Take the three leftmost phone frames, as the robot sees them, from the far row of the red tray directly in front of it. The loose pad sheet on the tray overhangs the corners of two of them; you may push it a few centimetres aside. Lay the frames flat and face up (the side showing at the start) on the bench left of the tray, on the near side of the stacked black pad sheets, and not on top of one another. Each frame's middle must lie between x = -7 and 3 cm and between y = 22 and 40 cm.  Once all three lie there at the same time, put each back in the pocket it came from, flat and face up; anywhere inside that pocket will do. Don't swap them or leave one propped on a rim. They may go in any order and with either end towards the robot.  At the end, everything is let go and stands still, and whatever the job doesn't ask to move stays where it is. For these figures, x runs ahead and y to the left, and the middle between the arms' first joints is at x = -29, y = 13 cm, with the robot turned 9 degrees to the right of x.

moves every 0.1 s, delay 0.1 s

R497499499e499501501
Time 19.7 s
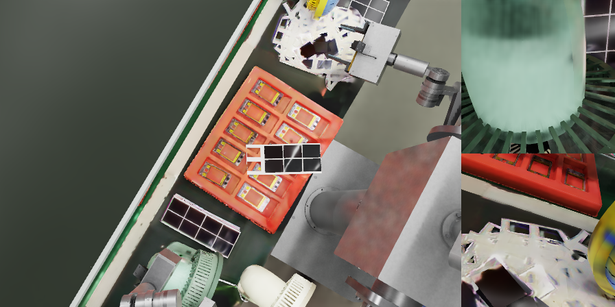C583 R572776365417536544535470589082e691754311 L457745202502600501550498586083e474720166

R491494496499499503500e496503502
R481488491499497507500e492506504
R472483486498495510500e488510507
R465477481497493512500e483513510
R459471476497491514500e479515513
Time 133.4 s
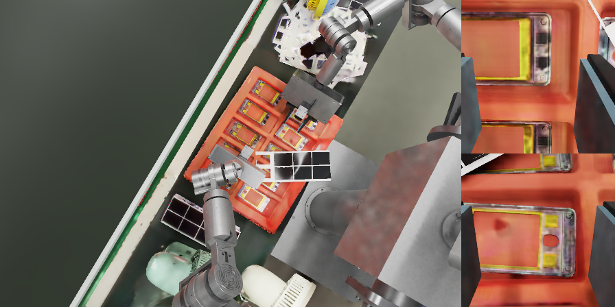C583 R543789305466577446415500553040e616732384 L505789276510598516585500447034e494683211

hold
hold
hold
hold
hold
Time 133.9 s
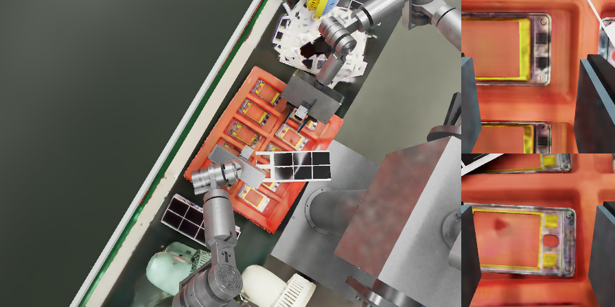C583 R543789305466577446415500553040e616732384 L505789276510598516585500447034e494683211

hold
hold
hold
hold
hold
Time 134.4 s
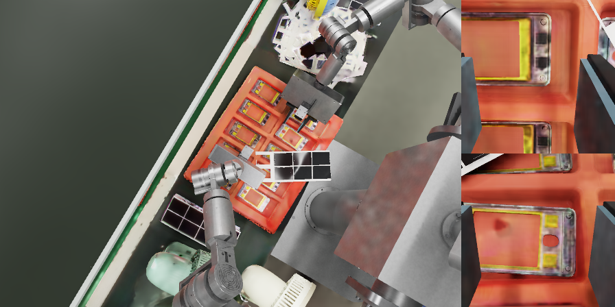C583 R543789305466577446415500553040e616732384 L505789276510598516585500447034e494683211

done
